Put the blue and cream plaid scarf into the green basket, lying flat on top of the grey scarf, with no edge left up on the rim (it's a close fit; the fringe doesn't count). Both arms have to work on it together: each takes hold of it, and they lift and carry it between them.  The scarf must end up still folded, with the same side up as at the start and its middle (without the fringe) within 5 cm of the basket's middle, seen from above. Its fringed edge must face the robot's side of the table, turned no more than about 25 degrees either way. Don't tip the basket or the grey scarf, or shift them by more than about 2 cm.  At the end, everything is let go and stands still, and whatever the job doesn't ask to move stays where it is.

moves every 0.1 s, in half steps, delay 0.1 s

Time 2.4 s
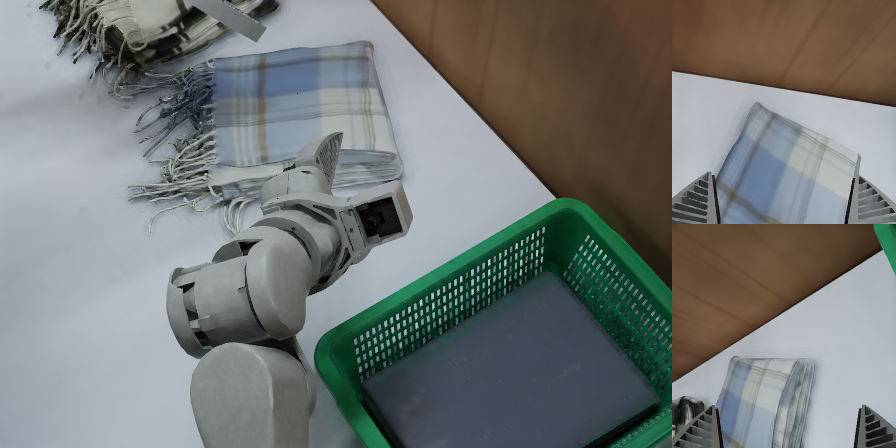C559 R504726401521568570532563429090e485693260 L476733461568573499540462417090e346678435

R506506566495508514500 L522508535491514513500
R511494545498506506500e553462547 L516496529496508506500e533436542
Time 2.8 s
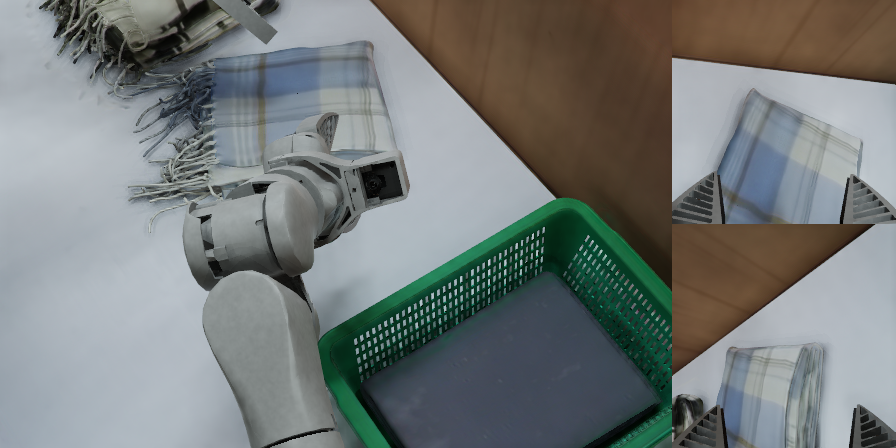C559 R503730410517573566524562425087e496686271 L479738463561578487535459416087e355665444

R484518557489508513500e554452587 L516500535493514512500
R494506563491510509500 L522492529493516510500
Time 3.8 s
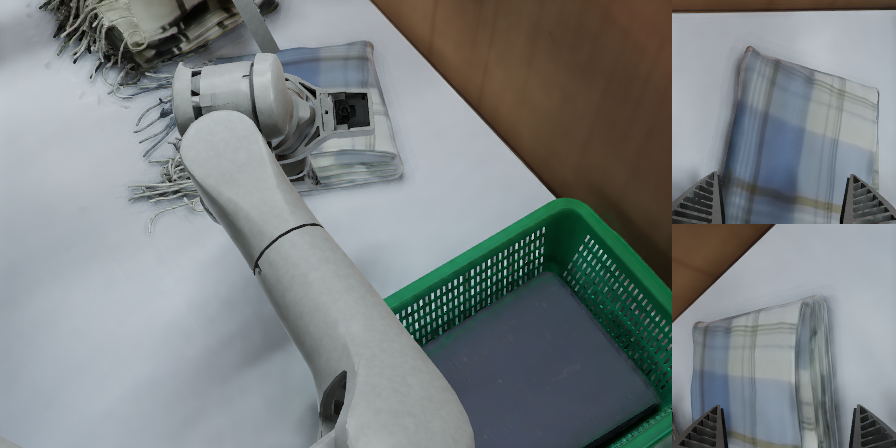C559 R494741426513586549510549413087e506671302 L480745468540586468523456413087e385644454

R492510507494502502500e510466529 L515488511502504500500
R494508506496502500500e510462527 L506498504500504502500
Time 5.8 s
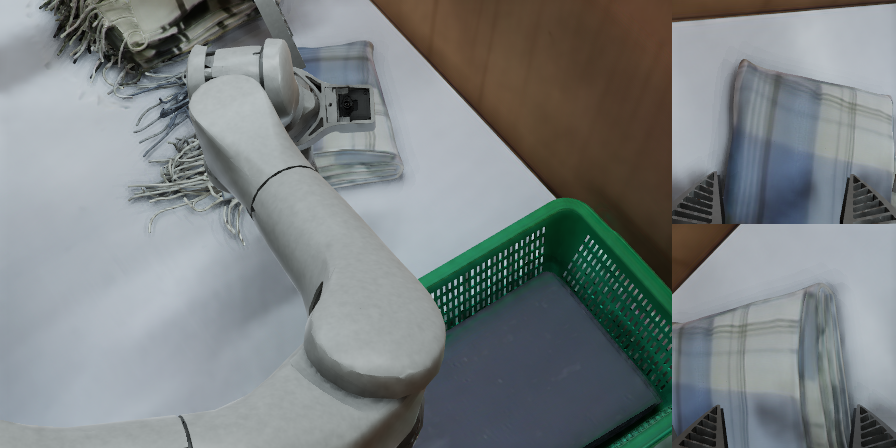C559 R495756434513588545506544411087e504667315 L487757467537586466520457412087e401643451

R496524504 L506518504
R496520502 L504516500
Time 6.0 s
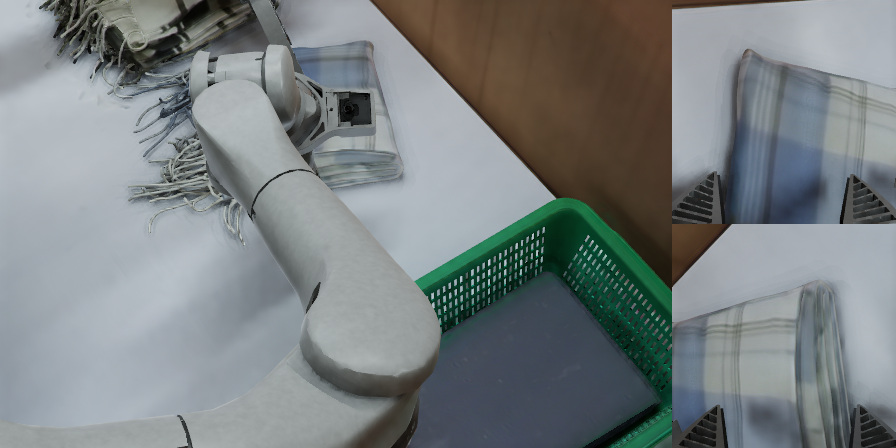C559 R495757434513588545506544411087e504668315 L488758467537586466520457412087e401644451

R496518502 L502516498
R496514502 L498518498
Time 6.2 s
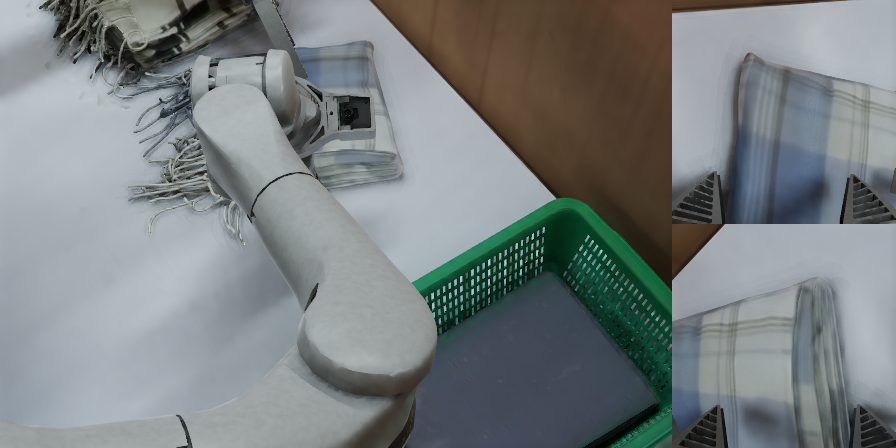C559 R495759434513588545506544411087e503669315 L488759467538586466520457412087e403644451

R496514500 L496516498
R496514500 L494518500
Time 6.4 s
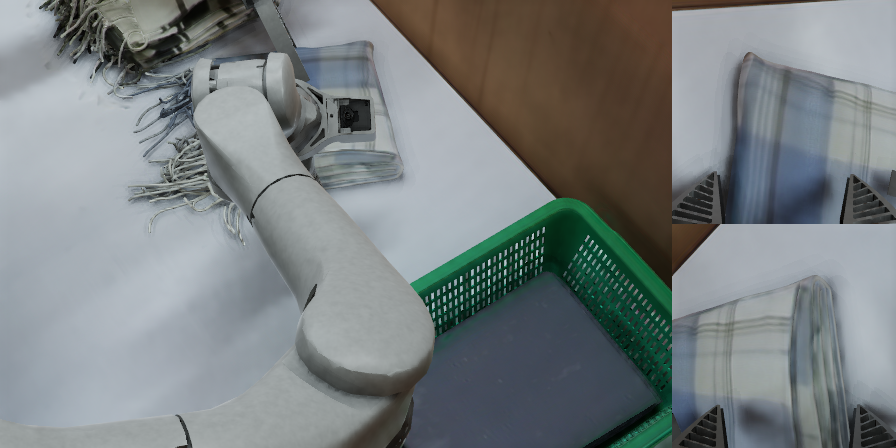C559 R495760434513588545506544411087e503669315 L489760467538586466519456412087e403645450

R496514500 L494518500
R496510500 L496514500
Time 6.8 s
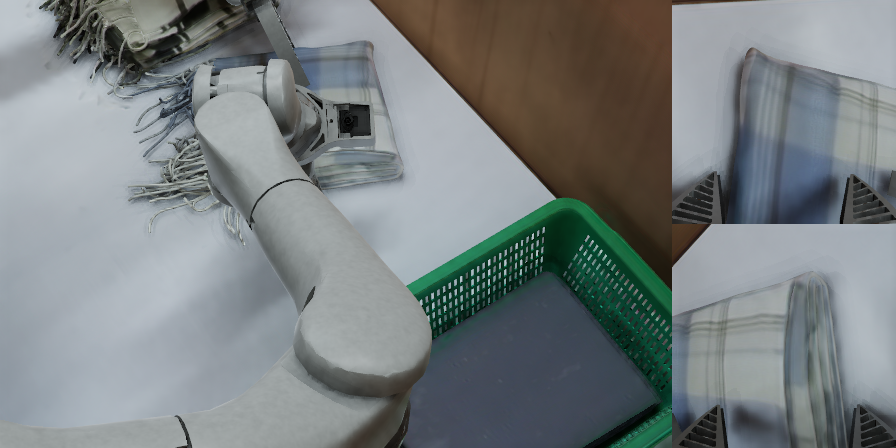C559 R495762434513589545506544411084e503670315 L488762466537586465519456412085e404646450

R500502502500500500494 L498502502500500502494
R500500502500500500494 L498502502500500502494
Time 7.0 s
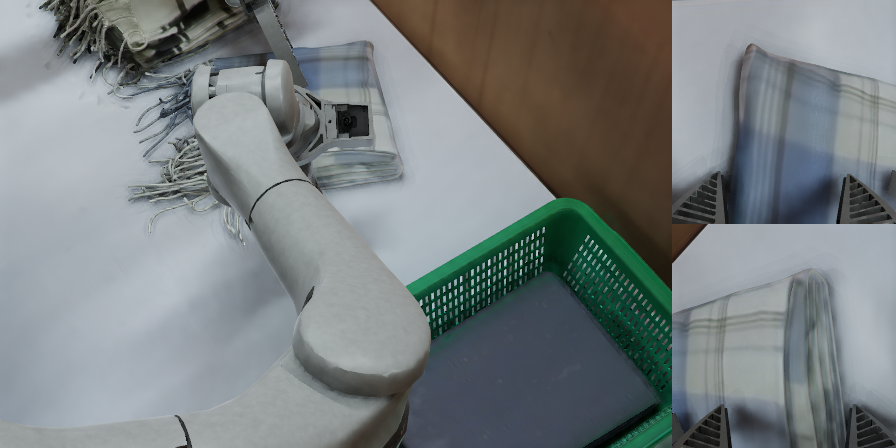C559 R495762434513589545506544410080e502670315 L488762467537586465519456412080e405646450

R498500502500500500494 L496504502500500502494
R498500502500500500494 L496502500500500500494
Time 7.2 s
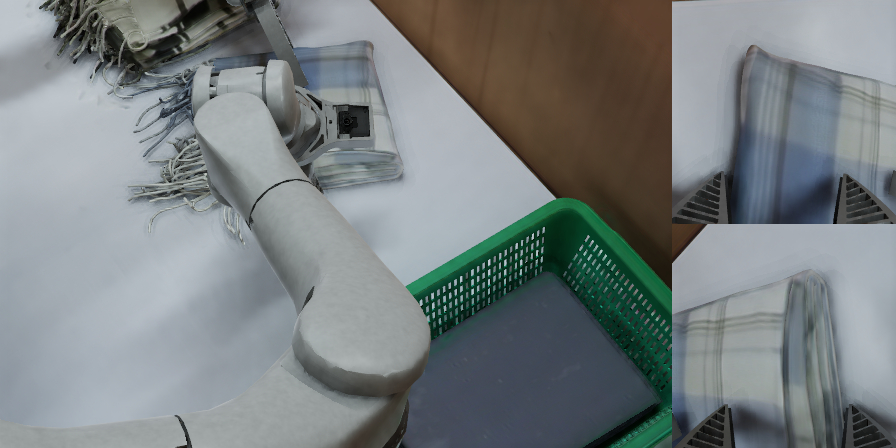C559 R495762434513589544506544410075e502670315 L488762467537586466520457412076e405645450

R500498502500498500494 L498500498500500500494
R500496504500498500494 L500500496498500500494
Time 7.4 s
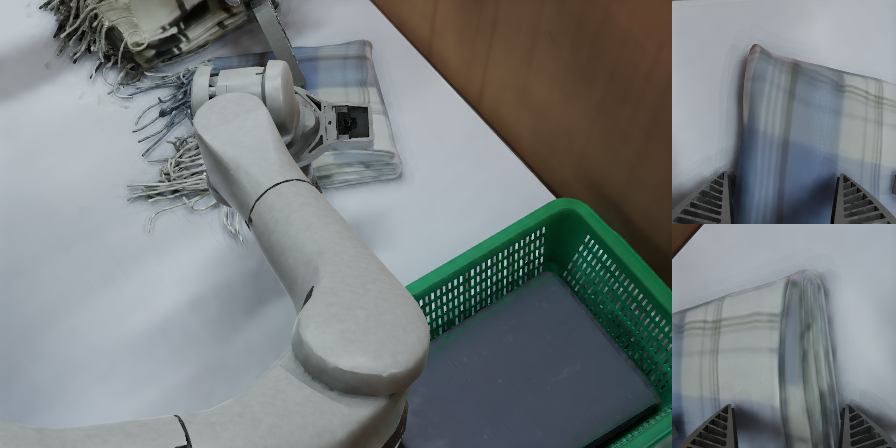C559 R495763434513589544506544410070e502671315 L487762468537587466520458412071e405646450

R500496504500500500494 L501500492498500500494
R500494504502500500494 L503498492498500500494
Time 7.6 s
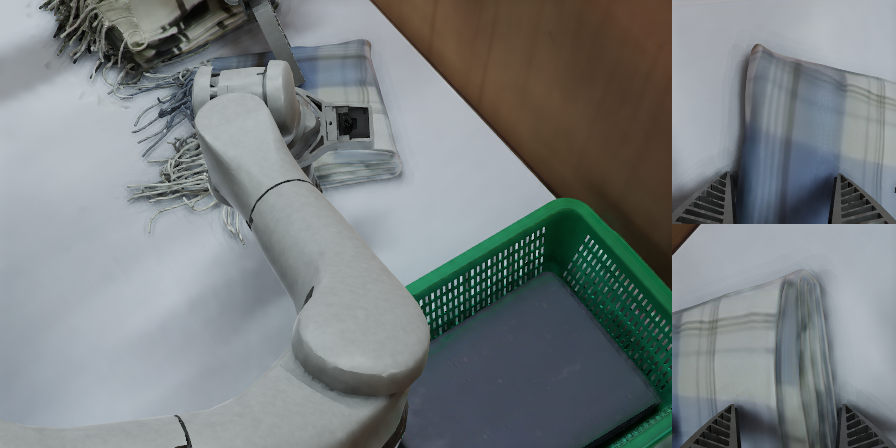C559 R495763433513589544506543410067e502671315 L487763468536587467520458412067e405646450

R500494506502500500495 L503498492498500498494
R500496506502500500494 L503496490498500498494
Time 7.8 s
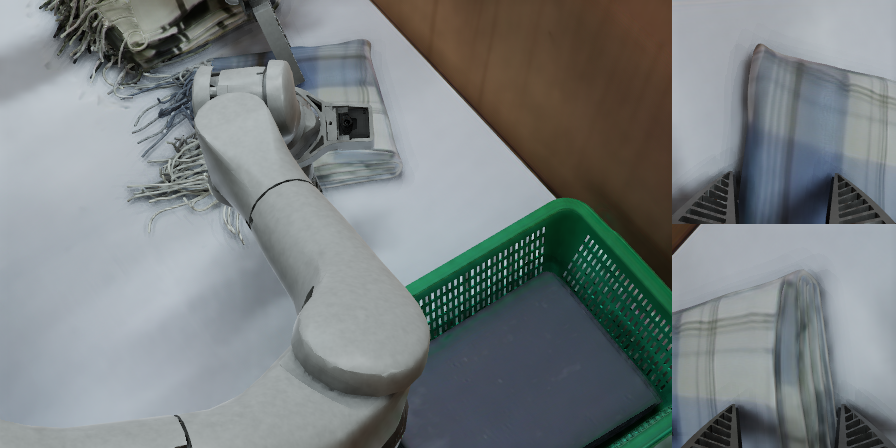C559 R495763433513589544506543410066e502671315 L487763468536587467520458412065e404646450

R500496506502500500507 L503496490498502498495
R500494506 L503498490498502500495
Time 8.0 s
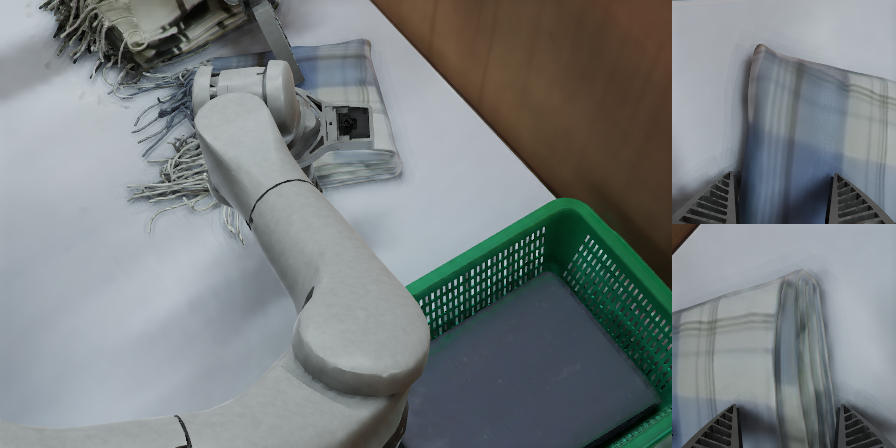C559 R495763433513589544506543410065e502671315 L487763468537587467520458411065e404646450

R500494506 L503498490498500500507
R500496506 L503498488
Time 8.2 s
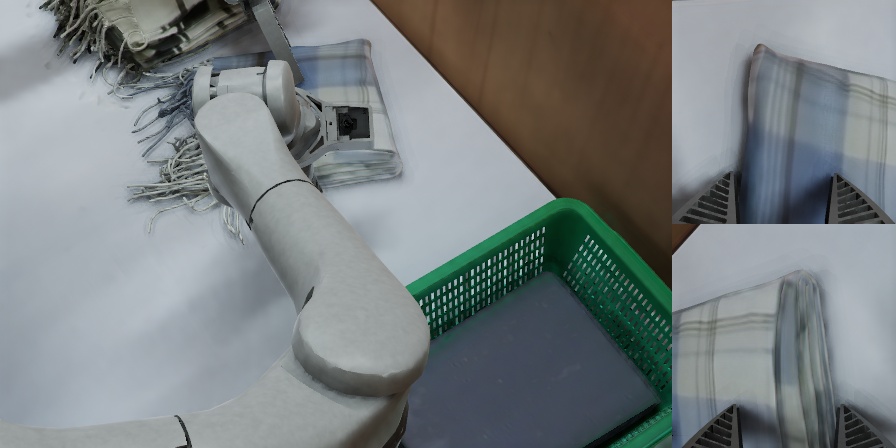C559 R495763433513589544506543410065e502671315 L487763468536587467520458411065e404645450

R500496506 L503498488
R500496506 L503498490
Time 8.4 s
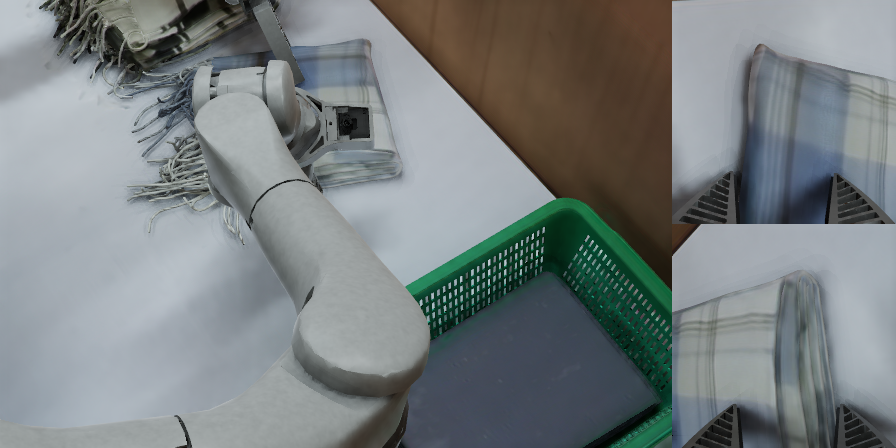C559 R495763433513589544506543410065e502671315 L487763468536587467520458411065e404645450

R500496506 L503498488
R500496506 L503498488
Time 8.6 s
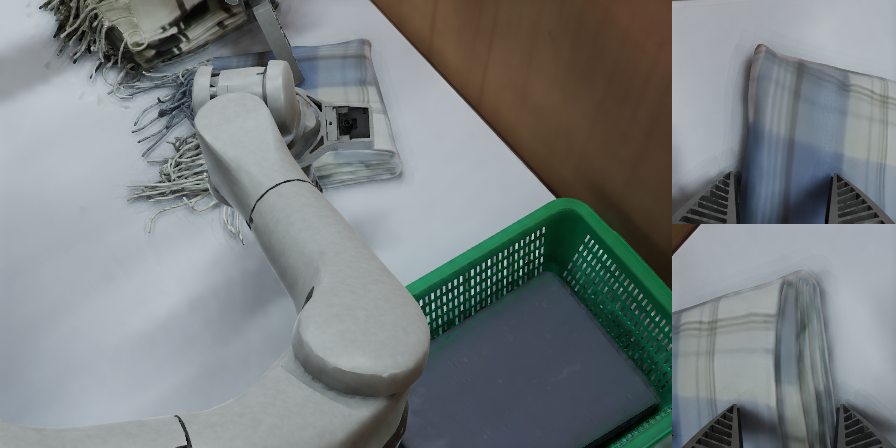C559 R495763433513589544506543410065e502670315 L487763468536587467520459411065e404645450

R500496506 L503498488
R500496506 L503498488
R500496506 L503498488
R500496506 L503498488
R500496506 L503498488
R500496506 L503498488
R500496506 L503498488
R500496506 L503498488
R500484506 L503486488
R501472508 L505476488
R503454508 L507456486
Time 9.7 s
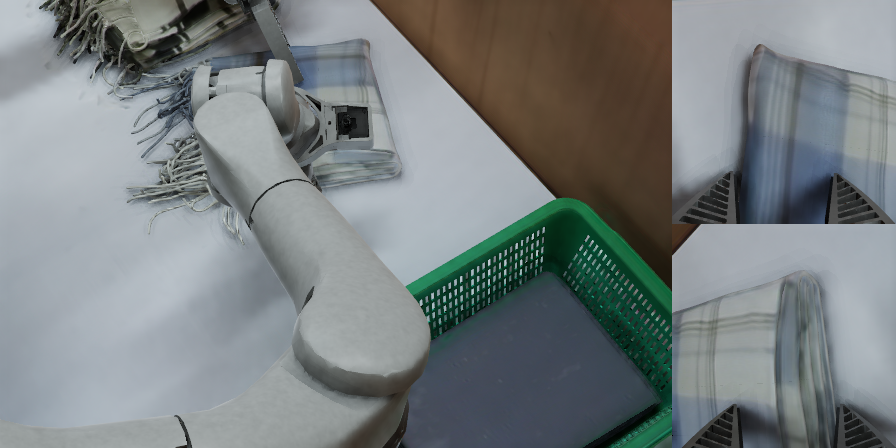C559 R494761433513589543507543410065e503670315 L487761468536588467520459411065e403644450

R505440508502498500500 L509442483
R510428503 L511430477496496496500
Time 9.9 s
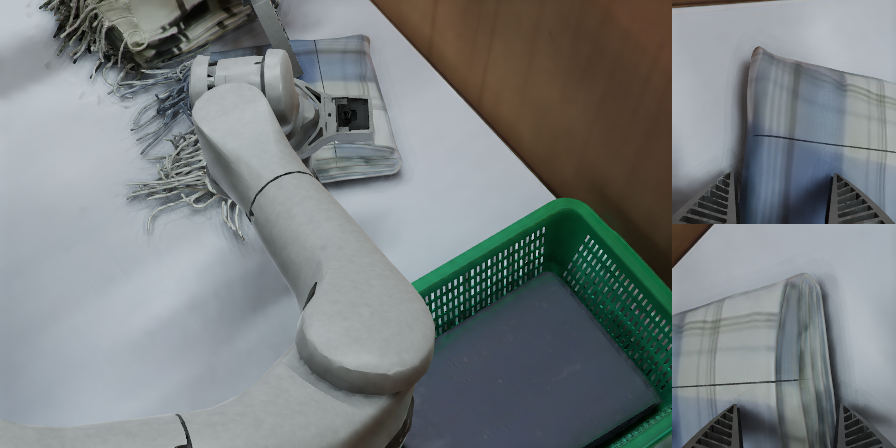C559 R495757433513589543507543410065e504667315 L487756468536588468521459411065e401643451

R514420499502494500500 L512424473494494496500
R516422495502490502500 L508426467494494498500
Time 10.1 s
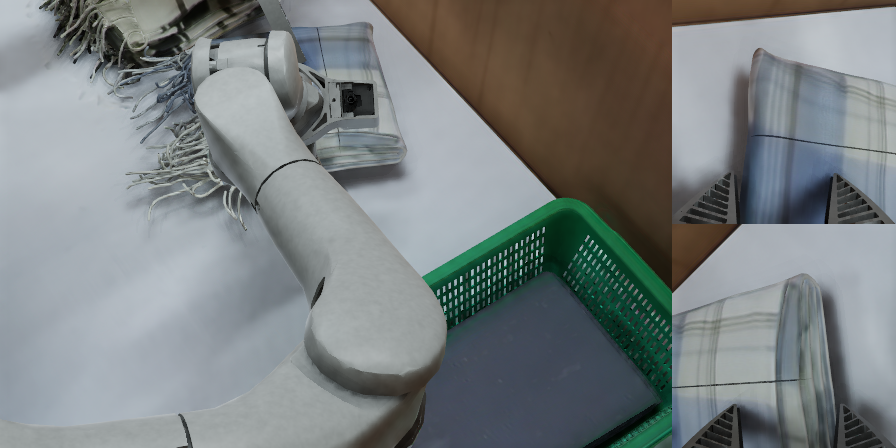C559 R496750432512589543508542410065e506664314 L488749467537587469523458412064e397640453

R520424493502488500500 L512428465496492498500
R517434491502488500500 L512440463496492498500
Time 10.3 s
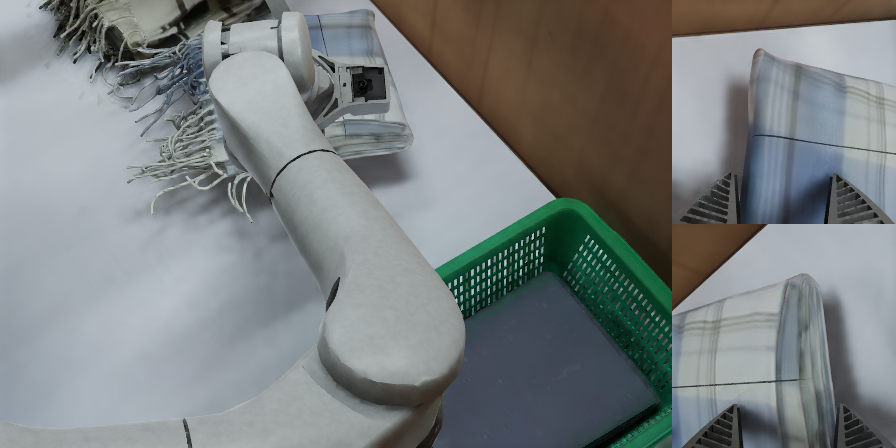C559 R499742431511589544511543410065e509660311 L489742466539587471526459413064e394639453

R513448487500490502500 L507454459494494498500e478482503
R511458489500490502500 L506466462494496498500e484478503
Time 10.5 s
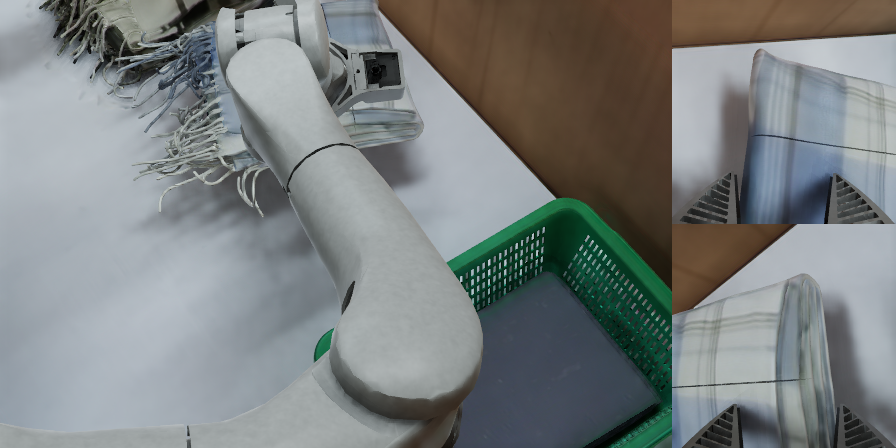C559 R500739428509590543514541410065e511657309 L489739463539587471529458414064e391637454

R514456499504490500500 L514458473496494496500
R508472503504494500500 L511472477
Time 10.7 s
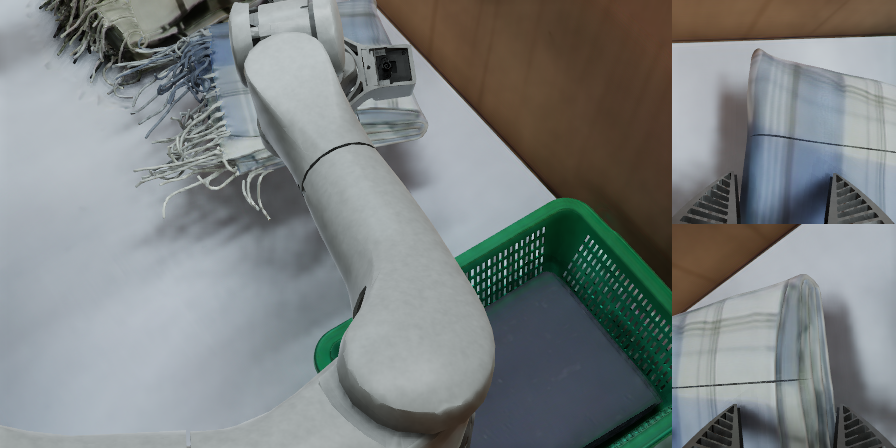C559 R502735428508590544516542411064e512655307 L490735462541587472531458415064e390636454

R498486504 L503490480
R492492507 L501494482
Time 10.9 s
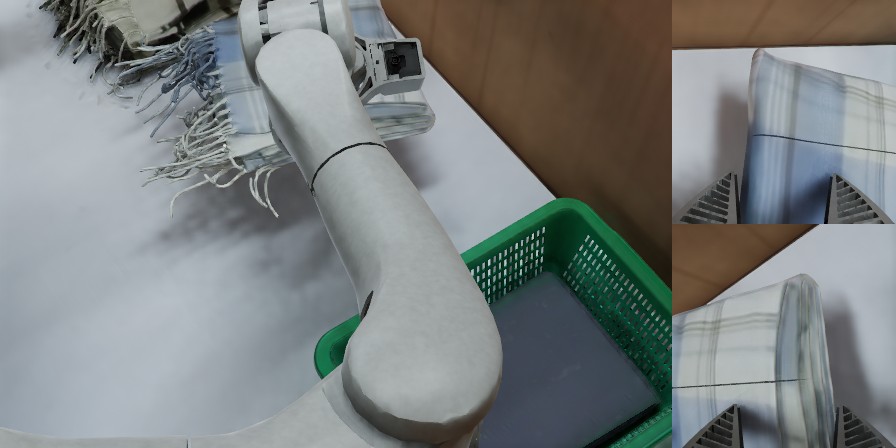C559 R503734428508590544517542411064e512654306 L491734462541587472531458415063e389636454

R492492507 L503494482
R494492506 L503494482
R494492506 L503494482
R494492506 L503494482
R494492506 L503494482
R494492506 L503494482
R494492506 L503494482
R495492508 L503494482
R495492508 L503494482
R495492508 L503494482
R500484500502496502500 L506486476
R508476493502494502500 L512478467496498498500
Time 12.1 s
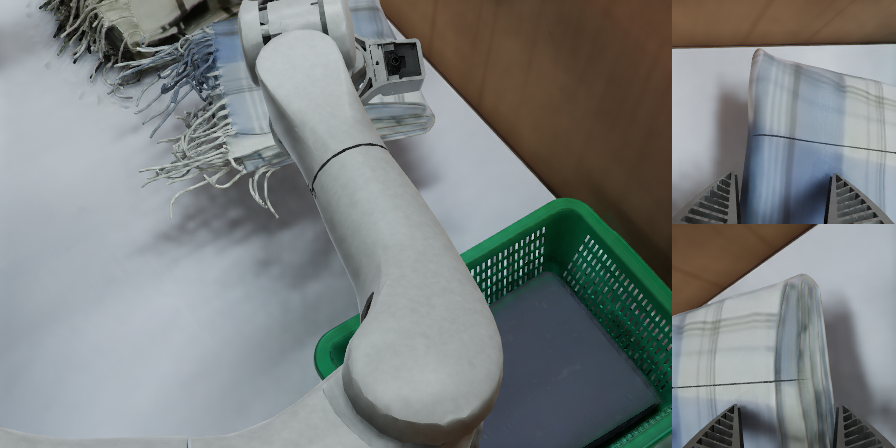C559 R503734427507590544518542411064e512654306 L491734461541587472532458415063e389636454

R517468487502492502500 L517472459496496498500
R519468481500492502500 L519472453496494496500e486484501
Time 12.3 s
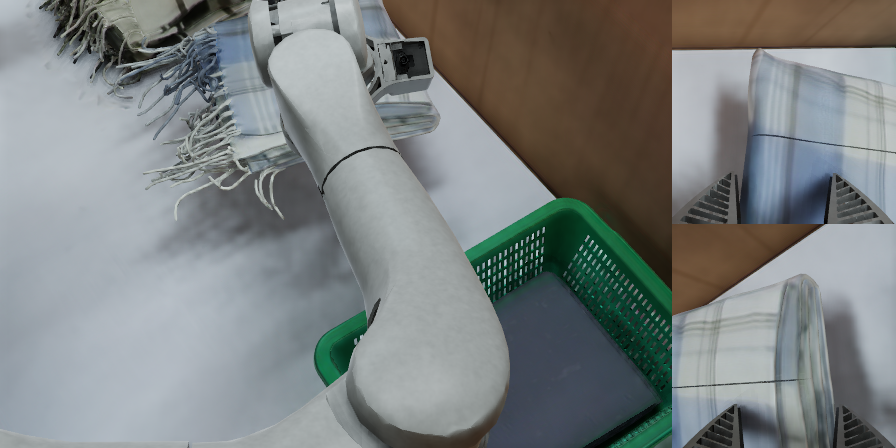C559 R505732424505590543520541411064e514652303 L492732458542587473534457416063e388636454

R526466472500490502500 L526470444496494496500e484480503
R534460472502490502500 L533460446498492494500
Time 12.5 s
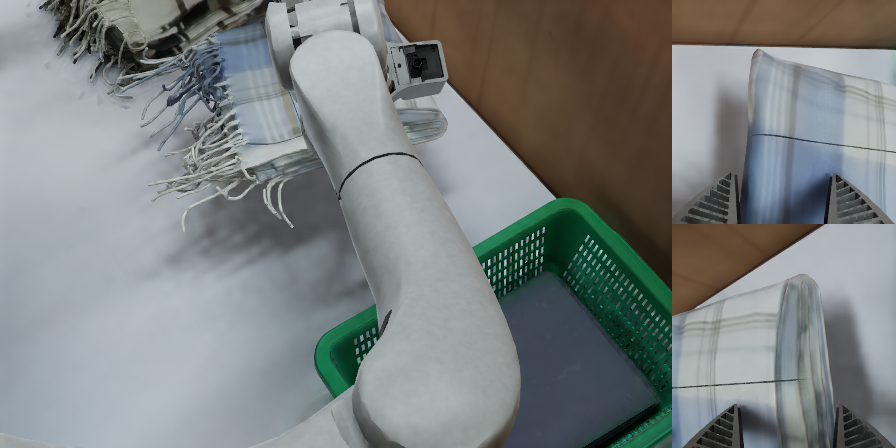C559 R508730421504590542522540411064e514651300 L493731454543587474536457417063e386635455

R540462463502490504500 L538464437496492494500
R541468457500488504500 L540472429496492494500
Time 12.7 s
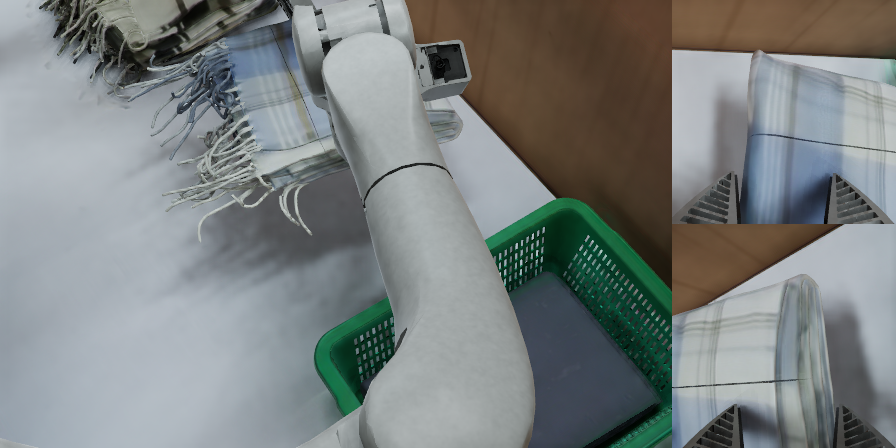C559 R512727417502591542525540412064e515649296 L497728450545586475539457419063e385634455

R528476474502492502500 L529480448496496496500
R526480472502494504500 L531482446496496496500
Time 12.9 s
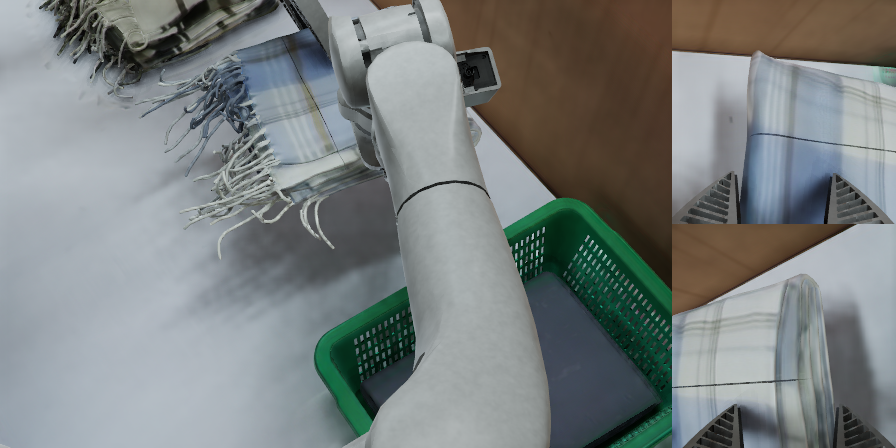C559 R516725413501591542527540412064e516648292 L500726445546585476540456420063e385634455

R533480460500492504500 L536482434496494496500
R526482470500494504507 L530484444496496494500
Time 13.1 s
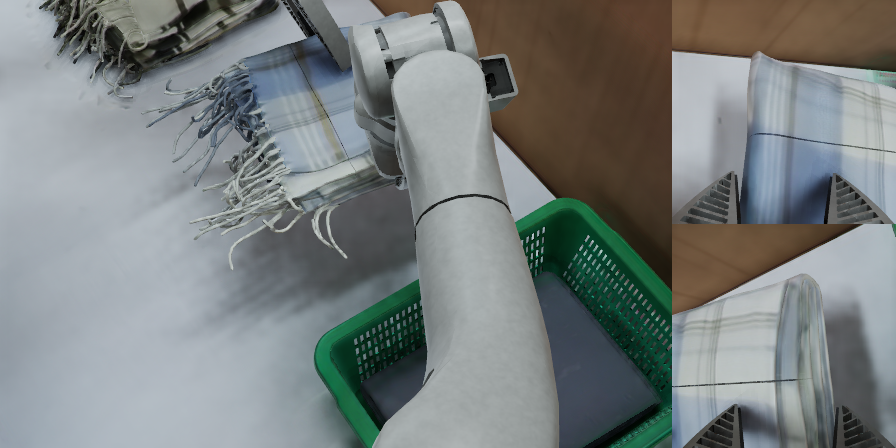C559 R520724409499591541529540413064e516647289 L503725441547585478542456421063e385634455

R526484468500494504500 L530488442496498496500
R531484458500492504500e502478470 L536488432496496496500
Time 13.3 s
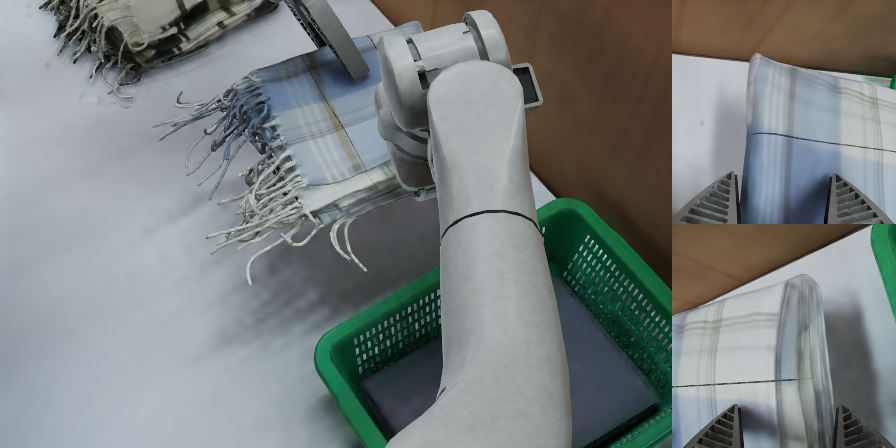C559 R523724405498591540530539413064e516645286 L505725437548585478543455422063e385635455

R524486470500494502500e502476476 L530490444496498496500
R524486468500496502500 L528492442496498496500
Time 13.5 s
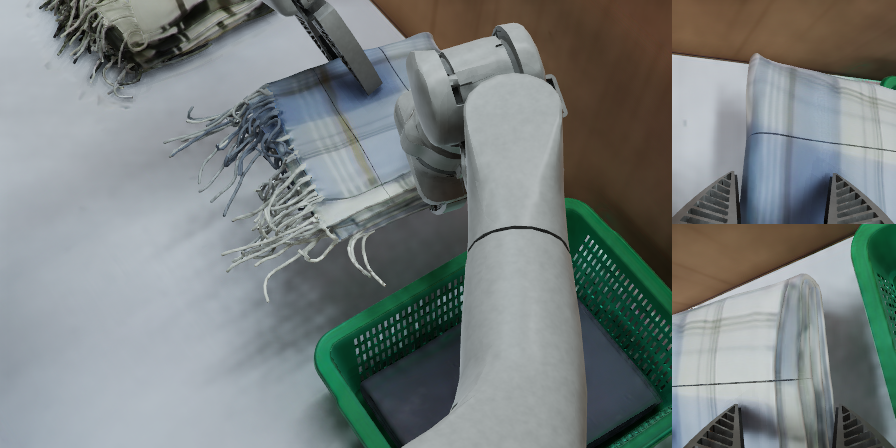C559 R527723401497592540532538413063e516644284 L508724432550584479544455422063e387636455

R531488458500494504500 L536492430496496496500
R522492467500496506500 L528494440494498496500
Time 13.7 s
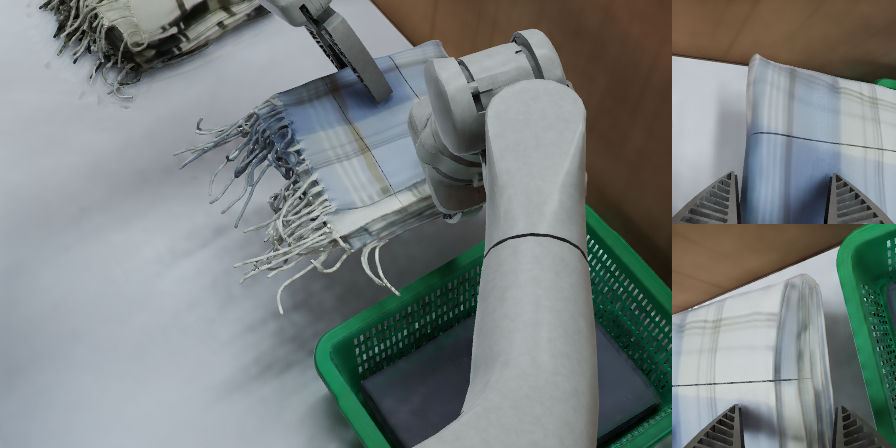C559 R531722397496592539533538414063e516643282 L512724428551584480545454423063e388637454

R522494467500496504500 L528496440494498498500
R527494456500494504500 L536496430496496498500
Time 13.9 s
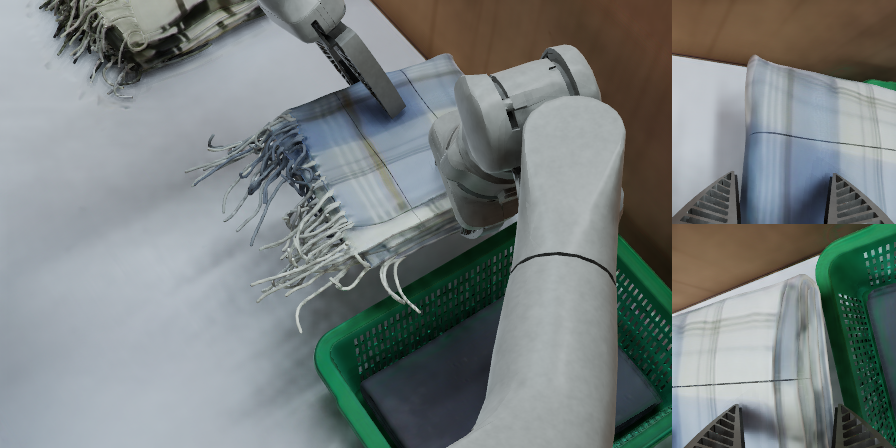C559 R533722393495592538534538414062e516642280 L514724424552583480546453424063e390638454

R520494467500496504500 L528494440
R522494467500496504500e499478486 L528494438496500496500
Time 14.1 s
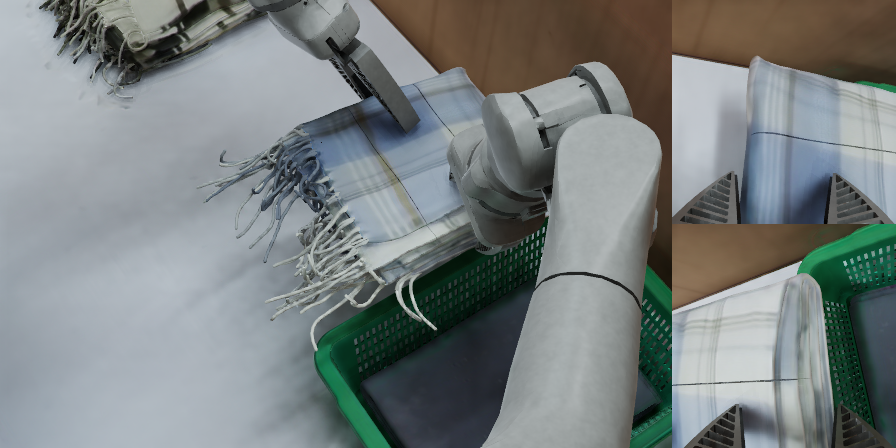C559 R537722389494592538535537414062e516642279 L518724419552583481547453425063e393639454

R529496456500494504500e499478486 L535496428496498496500
R522486471 L528494440e528494494
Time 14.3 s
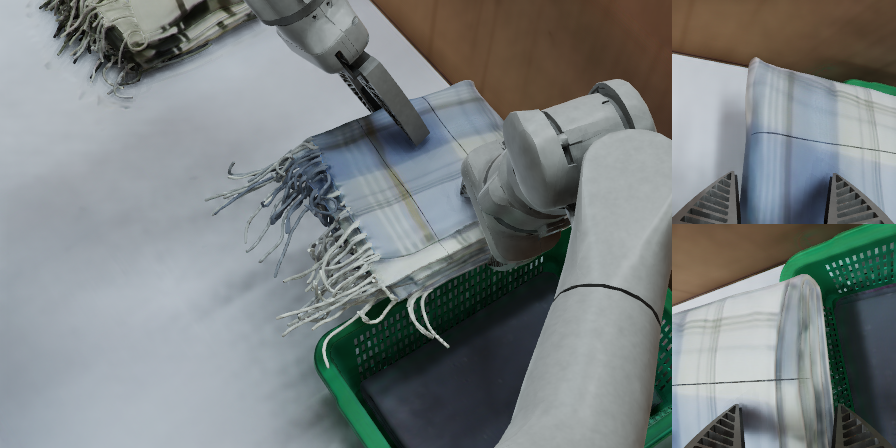C559 R541723383493593536536536414062e516640277 L521724414554582481547452426063e395640453

R522490473 L528498442496500498500e532492494
R529494460502496502500 L542486437496498494500
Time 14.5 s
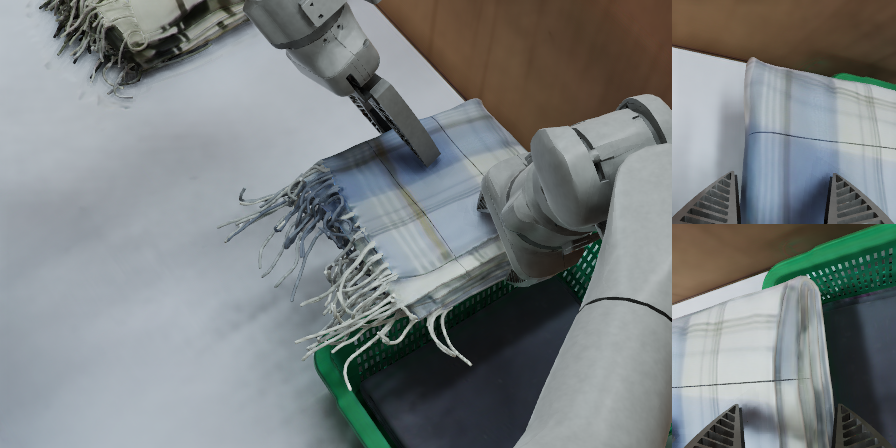C559 R544722380493593536537536414062e516640276 L523725410553582481548452426063e399640452

R520494469 L532490444
R518494471500496504500e500484498 L528498442
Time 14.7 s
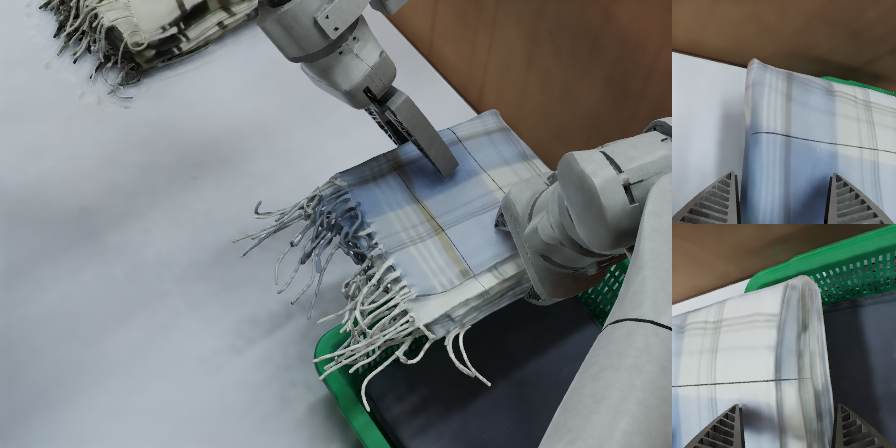C559 R547723375493593535537535414062e516639275 L527724405555581481548451428063e402640451

R526494462500496504500e500482500 L536500436498500498500e547498483
R521486477 L531498448e537490488
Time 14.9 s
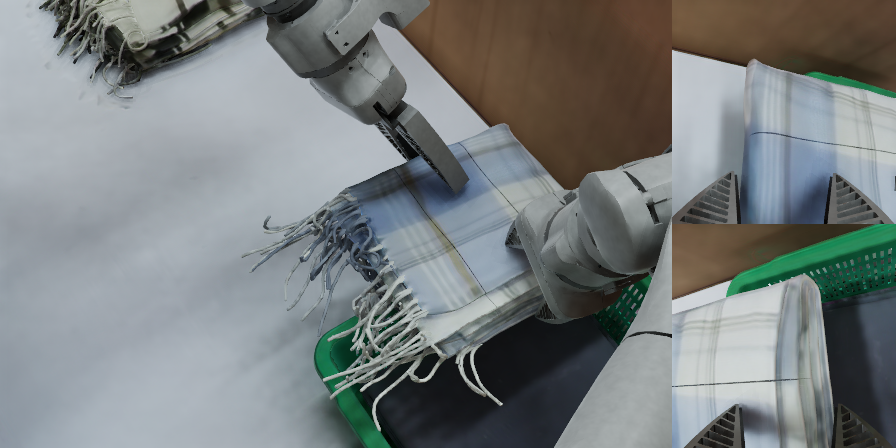C559 R552723370492594534538534414062e516638275 L530726399555582481549451428063e407640450

R520490473 L537488450498500496500
R525496460502496502500 L544490437496498494500
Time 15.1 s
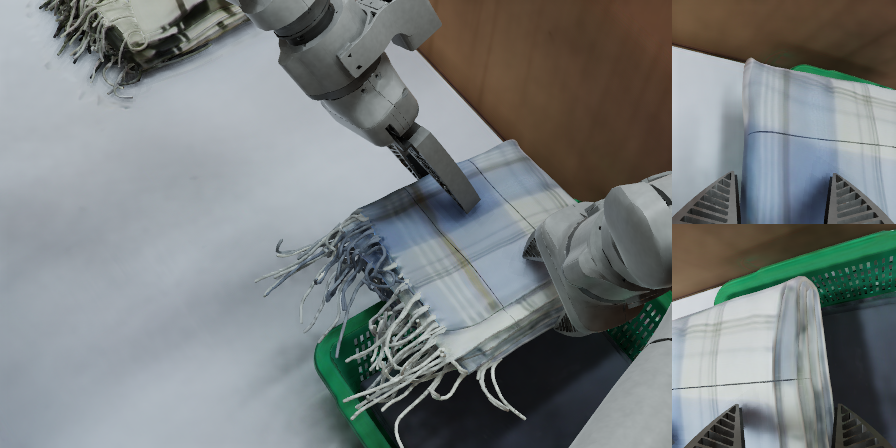C559 R554723367493594534539534414062e516638275 L532725396555581482549451428063e410641448

R516496473 L531494448
R511494479 L525500454e535488482
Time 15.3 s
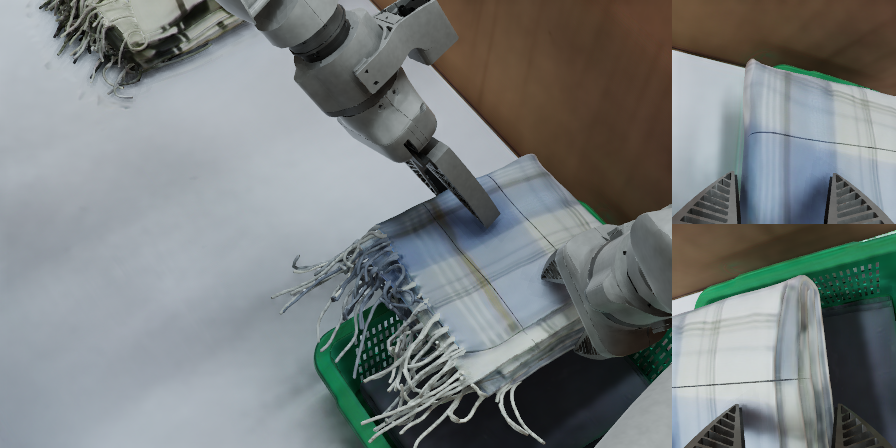C559 R558723361493594533539533414062e515638275 L536726390556581481549450429063e414641446

R515492477504496504500 L529500452e541484479
R513494479 L531486458
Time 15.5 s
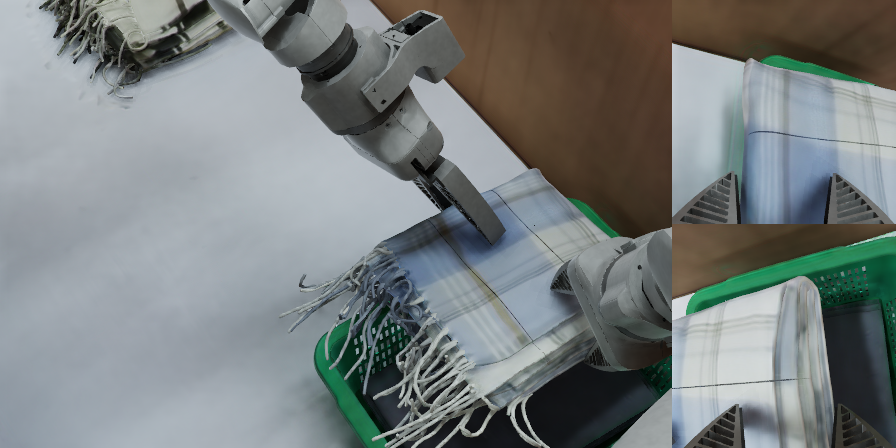C559 R560723358492594533540534415062e516638275 L538727387556581481549450429063e417640445

R507496486e500492502 L526490464
R503494490e500490500 L520494467
